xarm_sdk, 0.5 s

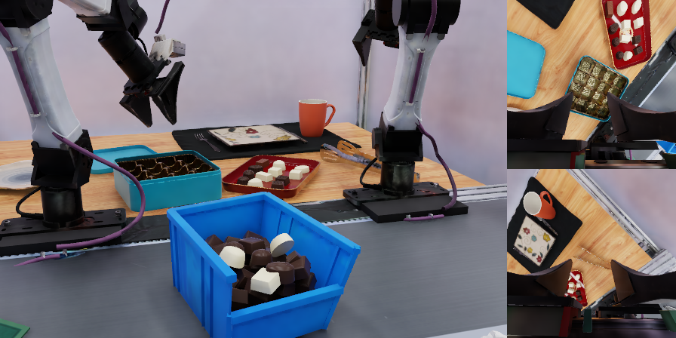R 260 -400 246, 53 -37 -76, -71 -69 -16, 84. L 221 122 148, 25 -57 -78, -78 -60 19, 72. Camera -860 203 354, 93 -24 -29, -25 -97 0
right.set_servo_cartesian([260.4, -399.9, 245.6, -168.0, -39.0, -53.5])
right.set_gripper_position(850)
left.set_servo_cartesian([221.1, 121.6, 148.2, 166.4, -36.2, -44.2])
left.set_gripper_position(727)

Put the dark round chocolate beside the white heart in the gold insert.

right.set_servo_cartesian([265.4, -400.6, 258.0, -164.6, -39.7, -56.6])
left.set_servo_cartesian([216.9, 34.5, 157.9, 175.0, -32.7, -67.0])
left.set_gripper_position(593)
